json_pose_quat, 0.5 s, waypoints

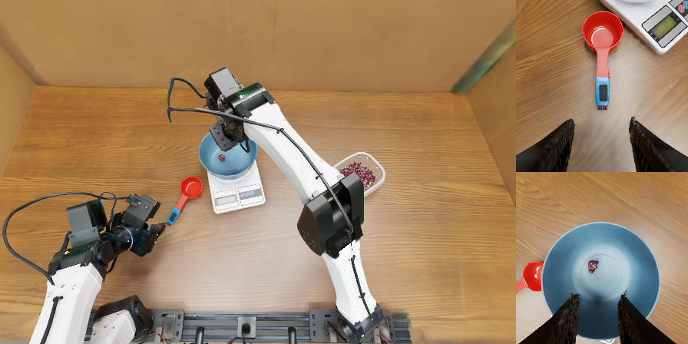R 434 54 174, 33 23 -92, 58 -82 0, 30. L 231 242 86, 55 -31 -77, -48 -88 0, 51. Camera 13 -18 799, 46 -1 -89, 0 -100 1
{"right": {"position": [0.434, 0.054, 0.174], "rotation": [0.061, -0.933, -0.296, -0.193], "gripper": 0.030}, "left": {"position": [0.231, 0.242, 0.086], "rotation": [0.085, 0.913, -0.232, 0.325], "gripper": 0.051}}

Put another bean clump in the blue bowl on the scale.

{"right": {"position": [0.399, -0.139, 0.173], "rotation": [0.005, -0.991, -0.131, -0.031]}, "left": {"gripper": 0.050}}
